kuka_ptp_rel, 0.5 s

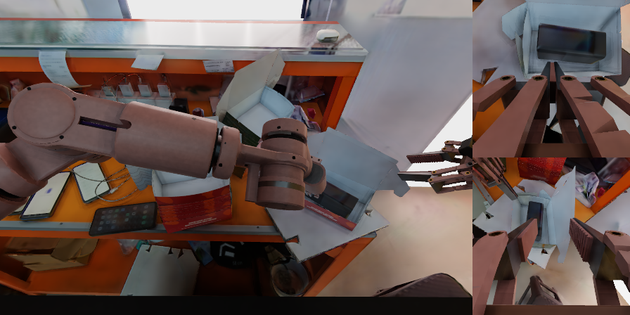R joints -16 -26 42 -148 109 48 -1, 364 -355 229, 57 41 -71, 75 -61 25, 41. L joints -25 122 15 -50 -98 54 -67, 391 -182 108, 35 -38 -86, -60 -79 11, 0. Torso joints 81. Base. Head 0 46. Camera 58 0 575, 69 1 -72, 0 -100 0

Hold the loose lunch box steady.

R: PTP_REL {A1 13.30, A2 -11.92, A3 -36.27, A4 4.18, A5 3.35, A6 -15.46, A7 -34.45}
R: GRIP(40.6)
SET_base({forward 0.0, left 0.0, turn_left 0.07})
